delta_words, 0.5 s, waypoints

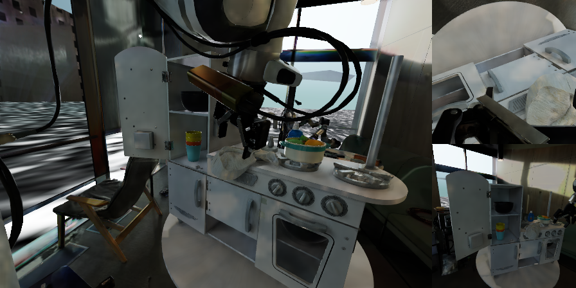R 45 110 415, -9 92 38, -59 -36 73, 89. Camera 660, 1 24 97, 100 -3 0

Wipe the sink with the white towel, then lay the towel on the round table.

R right 21 down 27 away 76 tipaway 21 cw 34 tipleft 13
